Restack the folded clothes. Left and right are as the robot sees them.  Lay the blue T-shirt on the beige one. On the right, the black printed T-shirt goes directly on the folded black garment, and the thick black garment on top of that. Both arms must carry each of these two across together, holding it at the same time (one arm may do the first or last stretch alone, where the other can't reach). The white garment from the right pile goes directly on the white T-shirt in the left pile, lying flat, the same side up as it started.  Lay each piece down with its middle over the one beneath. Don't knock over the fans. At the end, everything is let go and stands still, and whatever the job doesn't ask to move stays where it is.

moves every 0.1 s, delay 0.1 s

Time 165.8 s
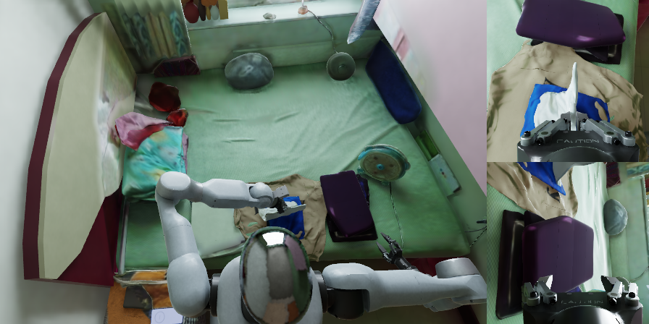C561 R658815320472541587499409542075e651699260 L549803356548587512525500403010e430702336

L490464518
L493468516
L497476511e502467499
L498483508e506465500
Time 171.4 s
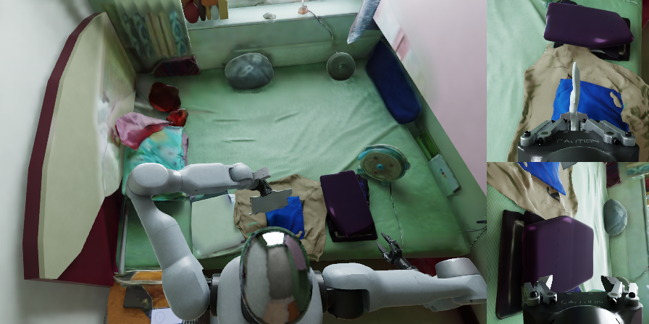C561 R658815320472541587499409542075e651699260 L528785368549586514523503403010e419673329

L465497506502501501492e485480485
L464497505
L477500502
L479499503501500500492
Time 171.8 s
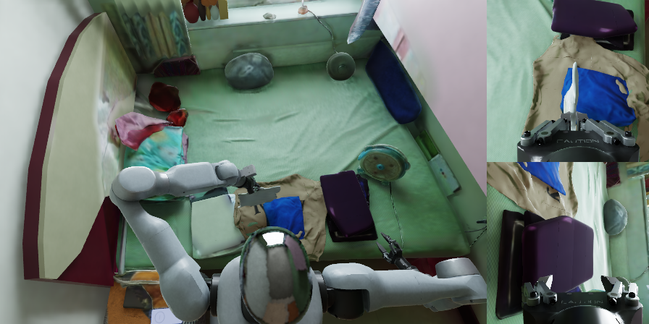C561 R658815320472541587499409542075e651699260 L514783371548586515522505403010e412668323

L471497504
L463498507501500500492
L478499504e492493490
L478498505501500500492
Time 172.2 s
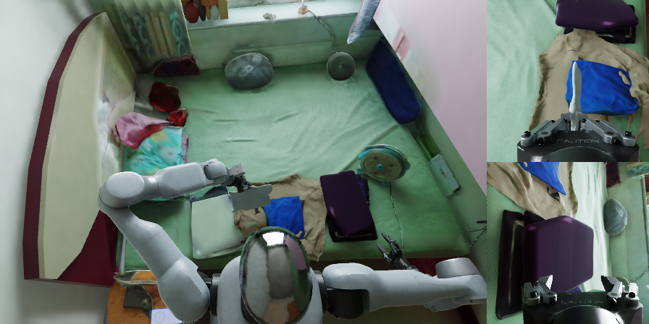C561 R658815320472541587499409542075e651699260 L503782373548586516521506403010e405666317

L471497505501501501492
L462498508501500501492
L477499505
L477498506e486505488
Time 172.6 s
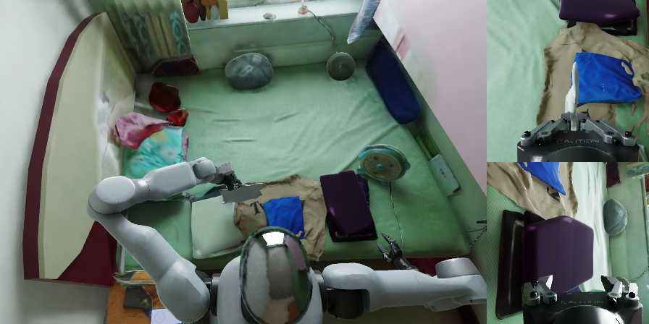C561 R658815320472541587499409542075e651699260 L492780375548586517520508402010e401664311

L471497506501501500492e482506484
L464496510502500500492
L478498505
L477498506
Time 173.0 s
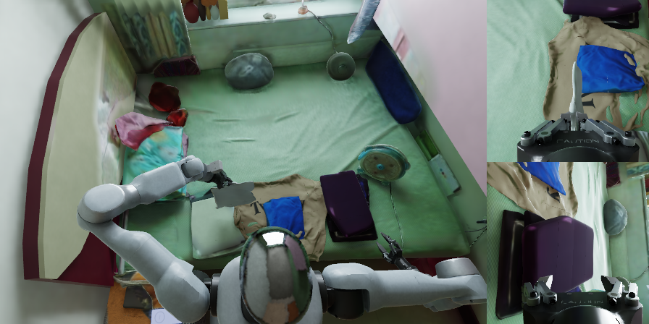C561 R658815320472541587499409542075e651699260 L482779377548586517519509402010e396666306

L471497506501501500492
L462497511502500501492
L477499506e489507488
L477499505501499500492e488510488
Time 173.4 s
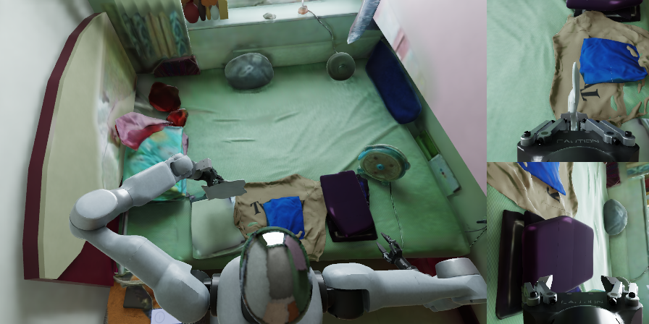C561 R658815320472541587499409542075e651699260 L470778379548586519518511402010e392666300

L471499505501500499492
L467500507502500500492
L470507505
L472514502
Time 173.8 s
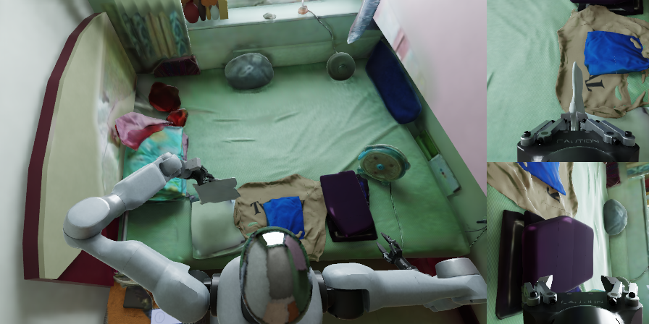C561 R658815320472541587499409542075e651699260 L459777381548585520517513402010e387669296

L479526494501500501492
L488533488e491519492
L497522488e493515494
L502518487501500499492
